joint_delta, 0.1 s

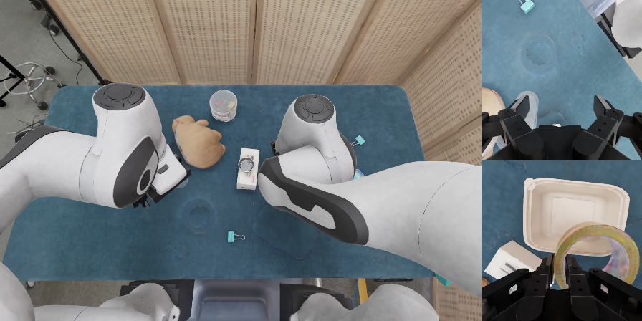R joints 60 -8 -43 -152 -9 146 37, 402 -118 143, 1 1 -100, -84 -54 -2, 14. L joints 0 -33 -11 -158 -4 116 78, 296 199 227, -17 8 -98, -75 64 18, 81. Camera 139 -8 856, 37 2 -93, 5 -100 0

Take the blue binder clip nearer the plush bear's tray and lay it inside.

R500552477540549494464486 L465478437446430567359501
